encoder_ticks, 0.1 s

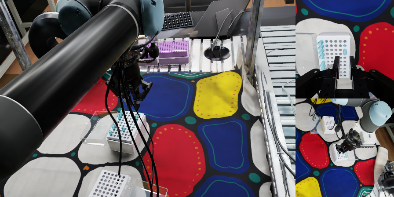R joints -13 -69 77 -97 -89 0, 638 -29 126, 0 0 -100, -19 -98 0, 20. Camera -1 -248 738, 72 20 -66, 14 -98 -13
1902,1259,2925,945,1032,2051,20

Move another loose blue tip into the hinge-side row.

1902,1263,2951,914,1032,2051,20
